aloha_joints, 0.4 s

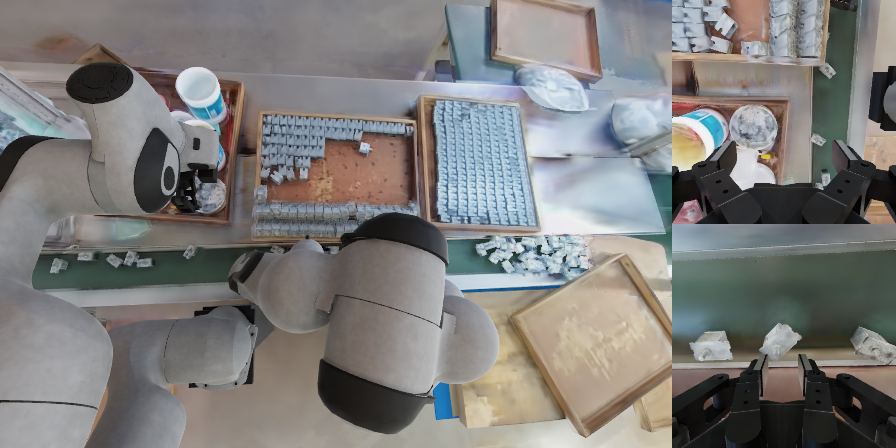R joints 59 14 12 -158 103 199 103, 231 -14 42, 27 -4 -96, 4 100 -3, 28. L joints 0 -41 0 -153 0 112 45, 331 229 315, 0 0 -100, -100 -1 0, 85. Camera 82 0 960, 24 -11 -96, -3 -99 10
[0.000, -0.709, 0.000, -2.675, -0.001, 1.963, 0.779, 1.00, 1.031, 0.253, 0.203, -2.761, 1.802, 3.468, 1.792, 0.33]

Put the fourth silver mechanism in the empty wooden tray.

[0.000, -0.709, 0.000, -2.675, -0.001, 1.963, 0.779, 1.00, 1.113, 0.273, 0.120, -2.787, 1.730, 3.423, 1.882, 0.33]
